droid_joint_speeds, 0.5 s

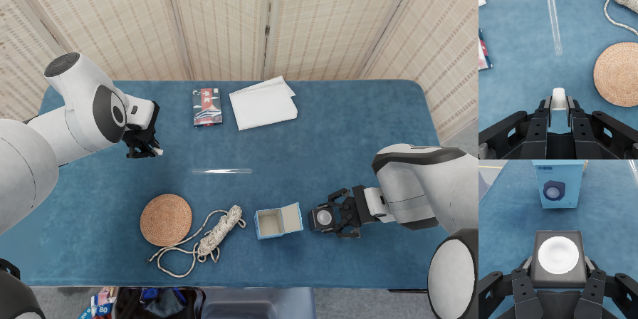R joints -3 24 -14 -138 56 121 152, 393 -247 33, -10 70 -70, 99 14 0, 55. L joints -13 14 17 -125 -22 133 71, 547 249 153, -3 -21 -98, -99 11 0, 18. Camera 220 -9 858, 39 2 -92, 4 -100 -1

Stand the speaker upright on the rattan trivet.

[-0.02, -0.18, -0.06, -0.03, -0.15, -0.09, 0.12, 0.82, 0.00, 0.00, 0.00, 0.00, 0.00, 0.00, 0.00, 1.00]
